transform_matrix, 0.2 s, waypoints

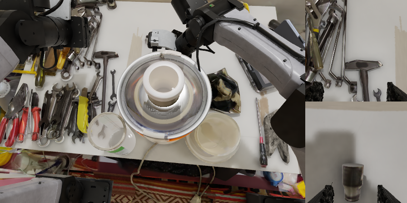R 411 74 54, 1 47 -88, 100 1 1, 39. L 406 309 186, 62 -1 -78, 0 -100 0, 56. Camera 86 67 600, 32 7 -94, 9 -100 -4
right matrix: -0.011 1.000 0.009 0.411 0.884 0.005 0.468 0.074 0.468 0.013 -0.884 0.054; gripper: 0.039
left matrix: 0.782 -0.003 0.624 0.406 0.000 -1.000 -0.005 0.309 0.624 0.004 -0.782 0.186; gripper: 0.056

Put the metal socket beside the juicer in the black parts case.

right matrix: 0.000 1.000 0.004 0.409 0.888 -0.002 0.459 0.080 0.459 0.004 -0.888 0.033; gripper: 0.040
left matrix: 0.782 -0.004 0.624 0.406 0.000 -1.000 -0.005 0.309 0.624 0.004 -0.782 0.186
